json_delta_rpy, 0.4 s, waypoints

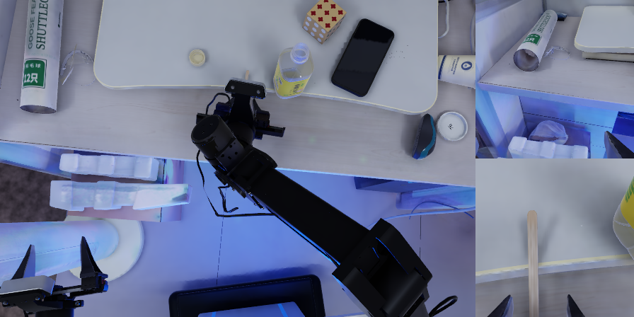R 491 -51 50, 79 -22 -56, -30 -95 -4, 36. L 244 307 135, 97 3 -23, 3 -100 1, 87. Camera 260 -8 804, 15 -2 -99, -12 -99 0

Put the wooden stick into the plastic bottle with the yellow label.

{"right": {"position": {"x": 2.6, "y": 2.6, "z": -5.1}, "rotation": {"roll": 0.1, "pitch": 0.2, "yaw": 0.9}, "grip": 0.40}, "left": {"position": {"x": 0.0, "y": -0.1, "z": 0.1}}}
